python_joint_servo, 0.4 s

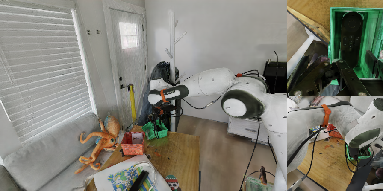R joints -3 27 -17 -89 7 116 19, 660 -195 67, 1 -2 -100, 63 78 0, 39. Camera 281 572 635, 49 -79 -37, -86 -51 -6
arm.servo_j([-0.044, 0.467, -0.290, -1.553, 0.126, 2.018, 0.329])
arm.gripper.move(0.039)

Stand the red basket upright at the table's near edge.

arm.servo_j([0.059, 0.340, -0.227, -1.579, 0.067, 1.964, 0.096])
